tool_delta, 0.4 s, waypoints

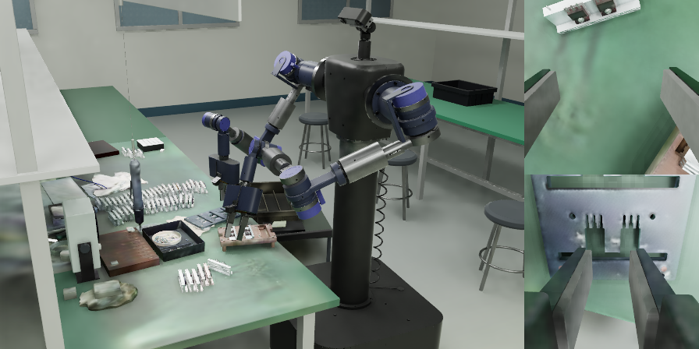R -150 831 1994, -1 100 0, -67 0 74, 20. L -96 816 1637, -22 87 -45, -67 20 72, 58. Camera 903, 0 34 94, 100 0 0

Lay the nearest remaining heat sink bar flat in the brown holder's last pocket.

R500500500500500500499 L513483543498547469499
